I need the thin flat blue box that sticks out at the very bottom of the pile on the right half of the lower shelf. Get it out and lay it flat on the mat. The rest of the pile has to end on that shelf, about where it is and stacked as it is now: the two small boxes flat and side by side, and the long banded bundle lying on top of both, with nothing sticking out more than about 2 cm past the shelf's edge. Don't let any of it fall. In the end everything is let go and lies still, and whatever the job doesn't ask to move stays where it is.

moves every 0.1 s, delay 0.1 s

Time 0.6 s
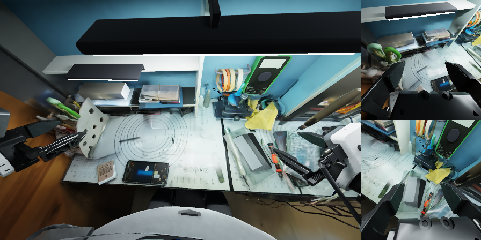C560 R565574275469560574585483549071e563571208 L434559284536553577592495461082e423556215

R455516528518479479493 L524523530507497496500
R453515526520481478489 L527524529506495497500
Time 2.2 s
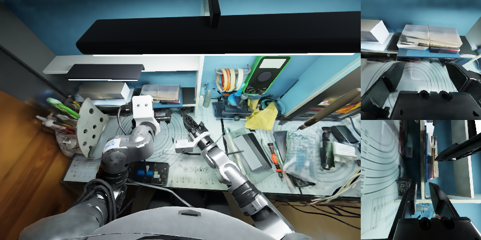C560 R501592306448506585499400507024e546584230 L473587310502551586600497500082e451585247

R490494500504497500500 L508496500
R492492499503498501500 L506495500502502500500
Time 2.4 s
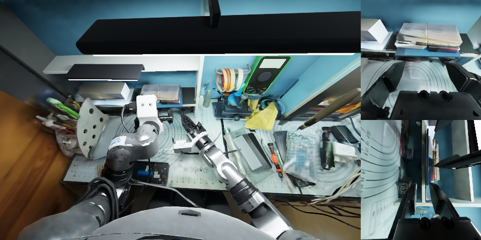C560 R499592306446505584498400505024e546584231 L474587310500552585600500501082e453585248

R493491500502498501500 L506494500503502500500
R494491500502498502500 L505493501503502500500
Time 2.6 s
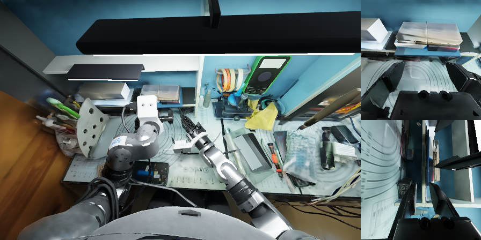C560 R499593306446505584497400504024e546584231 L474588310500553585600500500082e453586248

R494491500502498502500 L505493501503502499500
R494491499502499502500 L504493501503501499500
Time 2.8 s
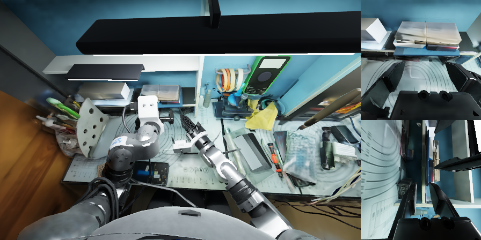C560 R499592306446505584497400504024e545584231 L474587310500553585600500500082e453585248

R496494500 L503495500
R498496500 L501497501
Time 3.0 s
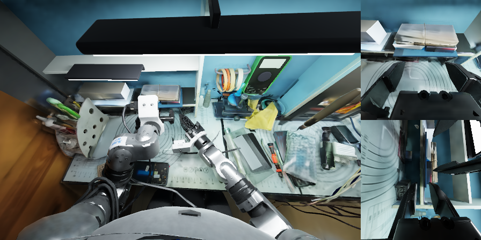C560 R498591306445503583499400503024e545584231 L475587310501552586600500499082e453585248

hold
hold
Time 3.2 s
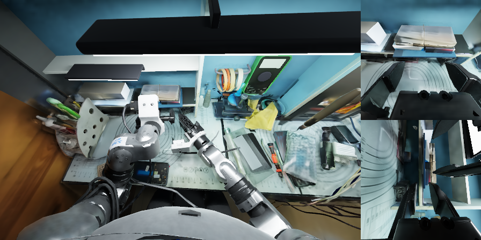C560 R497590306445503583499400503024e545584231 L475586310502551586600499499082e453585248

hold
hold
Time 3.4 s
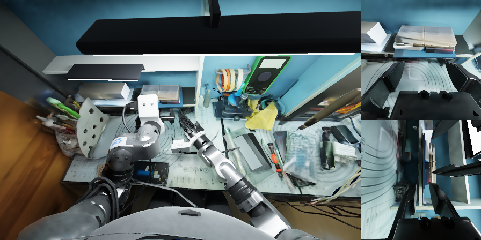C560 R497590306445503583499400503024e545584231 L475586310501551586600499499082e453585248

R499500503 L500500502
R498499505 L500500504500502500500
R496499512 L500502509500504500500
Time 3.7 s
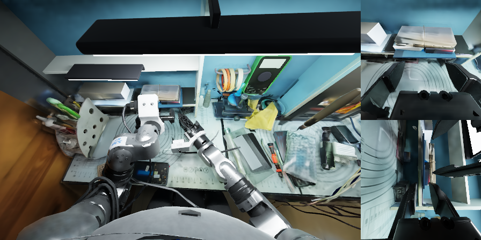C560 R497590306445502583499400502024e545584232 L475586311502550586600499498082e453585248

R496500516 L499504514499505500500
R497501520 L499504517499504500500
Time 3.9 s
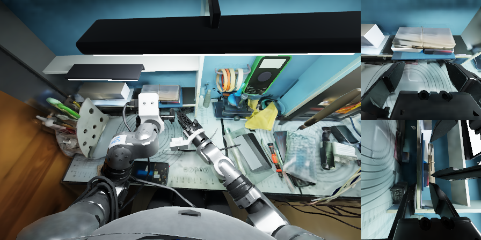C560 R496589308444502583499400501024e544584234 L476586312505550586600499495082e452585249

R499502521 L499504519499504500500
R500503519 L498504517
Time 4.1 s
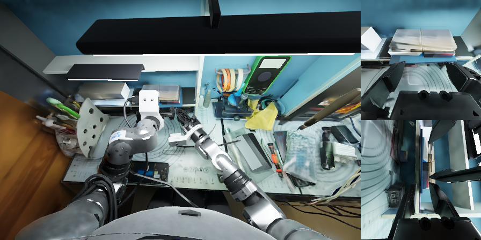C560 R495588311444502583499400501024e543584237 L476586315507550586600500492082e451583251

R502503517 L497503516500501500500
R502503512 L498503512
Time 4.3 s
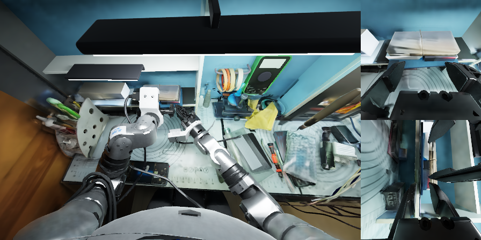C560 R495588315445502583498400502024e542583240 L476587318509551586599500490082e450582253

R502502509 L498502509
R502502505500501500490 L498501505
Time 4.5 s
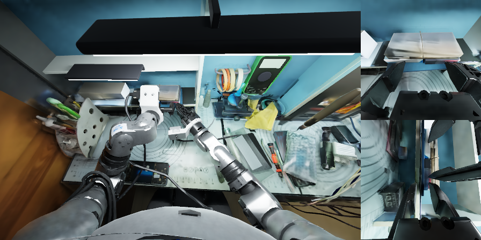C560 R495589317445503583498400502024e542583242 L476587320509550586599499489082e450582253

R502501503500501500490 L498500503
R501500502500501501494 L498500501
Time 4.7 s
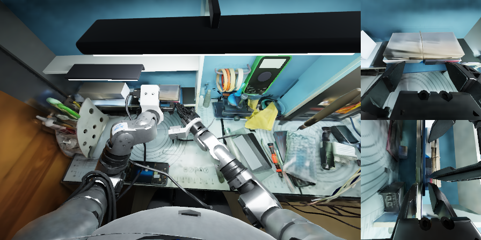C560 R495589317445503583498400502018e542583242 L476588321510551586599499489082e450582254

R501499502 L498500501
R501500502 L498499501
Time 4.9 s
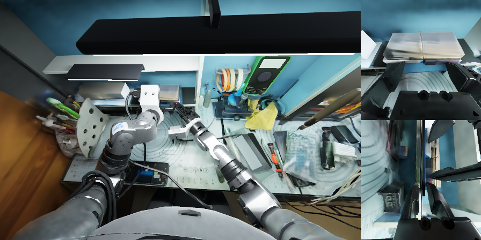C560 R495589317445503583499400502014e542583242 L476588321509551586599499489082e450582254

R502500502 L498500501
R502500502500500500486
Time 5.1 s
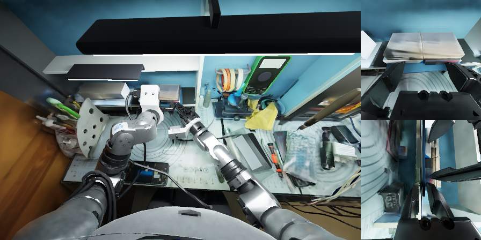C560 R495589317445503584499400502014e542583242 L476588321509551586599499489082e450582254

R501499501500500500486
R501502501
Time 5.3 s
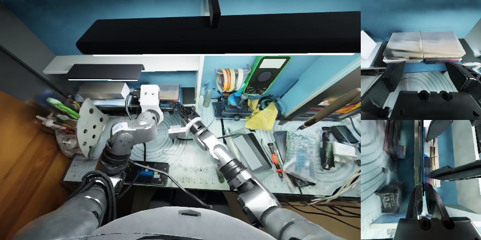C560 R495588318445501584499400501004e542583243 L476588321509551586599500490082e450582254

R501502500
hold
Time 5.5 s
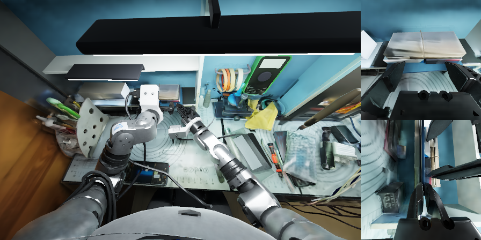C560 R495588318445502584499400502004e542583243 L476588321509551586599499490082e450582254

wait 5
R497500497
R494500494
R495501486
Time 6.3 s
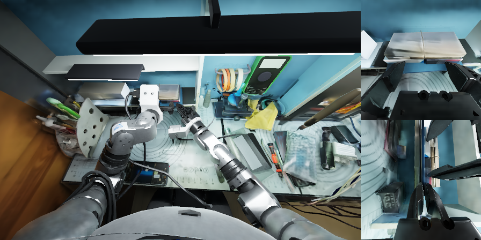C560 R495588317446502584500400502004e541583242 L475588321509551586599499490082e450582254

R496501479
R495500471
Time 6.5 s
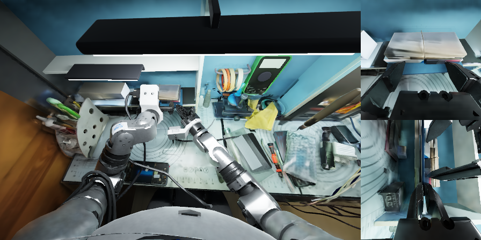C560 R495588315447502585500400502004e541583240 L475588321509551586599499490082e450582254

R495500467
R494499464
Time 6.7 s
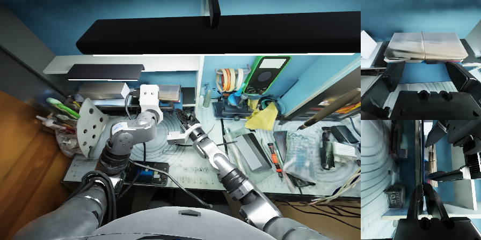C560 R494589309447502585500400502004e542584234 L475588321509551586599499490082e450582254

R494499463
R494499465
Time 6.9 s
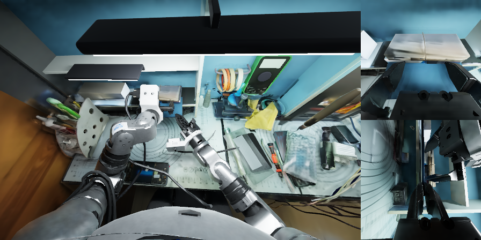C560 R494589303447502585500400502004e543585229 L475588321509551586599499490082e450582254

R494499466
R495499474
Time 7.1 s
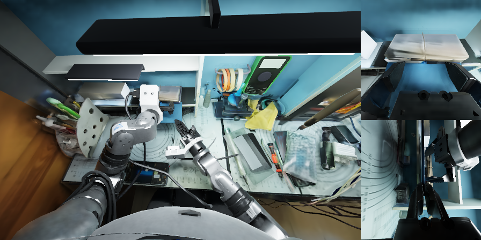C560 R494589299447503585499400503004e543585225 L475588321509551586599499490082e450582254

R495497481
R496491491504499502498
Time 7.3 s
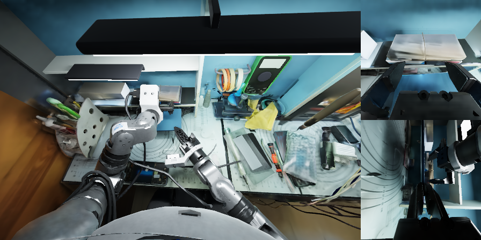C560 R493591294445506584497400505004e544584222 L475588321509551586599499490082e450582254

R497494494503499502498
R497495497502499502498
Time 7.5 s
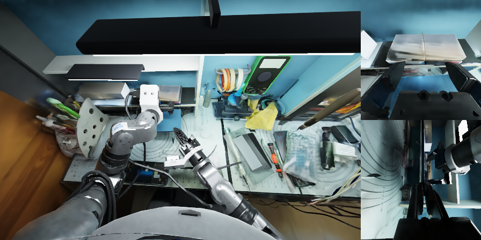C560 R493590293445505584497400504004e544584221 L475588321509551586599499490082e450582254

R498495498
R497495498
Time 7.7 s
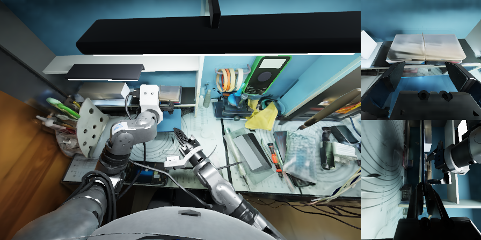C560 R493590293445505584497400504004e544584221 L475588321509551586599499490082e450582254

R498495498
R498496498
R498497498
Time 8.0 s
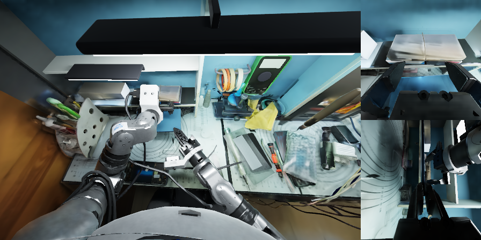C560 R493589293445504583498400503004e544584221 L475588321509551586599499490082e450582254

hold
hold
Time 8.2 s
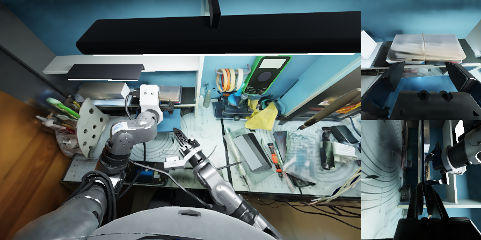C560 R493589292445503583499400503004e544584221 L475588321509551586599499490082e450582254

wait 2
R500502500498500500498 L500499498
R500504499495500500498 L500498496
R500509498488500500498 L500497491
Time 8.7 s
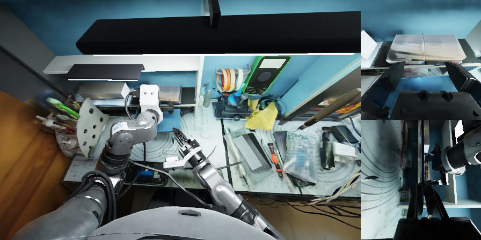C560 R492589292445504583499400503004e544584220 L475587321509550586600500490082e450582254

R501512498482500500498 L501497486
R501515498478500501498 L500496483
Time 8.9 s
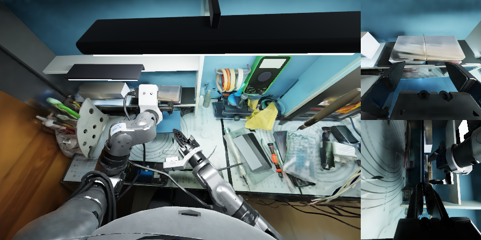C560 R492591292445510583498401511004e544584220 L475586320508550586600500491082e450582253

R501518498476501501498 L499494483
R500520499476501501498 L498492482
